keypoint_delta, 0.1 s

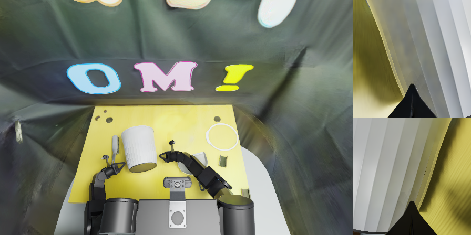R -127 1252 541, -90 38 21, 44 78 44, 0. L -364 1244 486, 67 37 64, 61 -77 -20, 0. Camera 1347, -1 83 56, 100 2 0

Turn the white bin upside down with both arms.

R493497505501502498501501498 L503503502501500500501500500
